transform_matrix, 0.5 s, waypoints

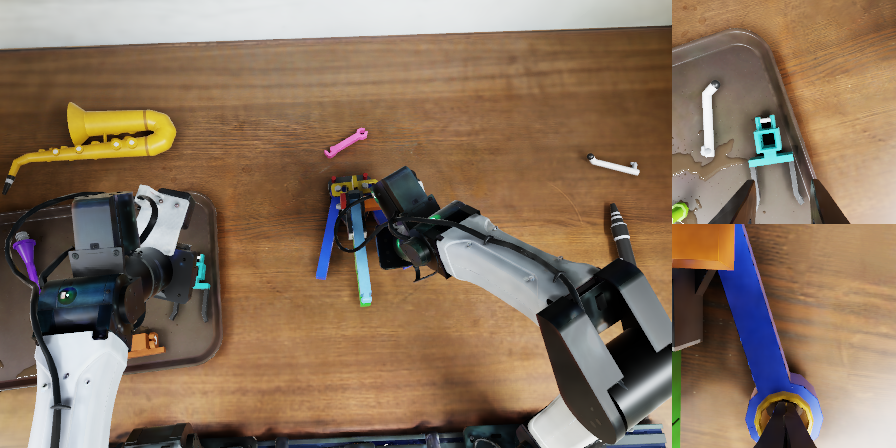R 315 -82 36, 29 5 -96, 11 -99 -2, 0. L 265 239 175, 48 -12 -87, -24 -97 0, 26. Camera 27 35 890, 36 -1 -93, -4 -100 0
right matrix: 0.950 0.110 0.292 0.315 0.101 -0.994 0.048 -0.082 0.295 -0.016 -0.955 0.036; gripper: 0.000
left matrix: 0.845 -0.238 0.479 0.265 -0.206 -0.971 -0.120 0.239 0.494 0.003 -0.870 0.175; gripper: 0.026

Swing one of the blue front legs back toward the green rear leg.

right matrix: 0.949 0.082 0.304 0.317 0.083 -0.997 0.009 -0.099 0.304 0.016 -0.953 0.036
left matrix: 0.845 -0.240 0.478 0.265 -0.207 -0.971 -0.121 0.239 0.493 0.003 -0.870 0.175
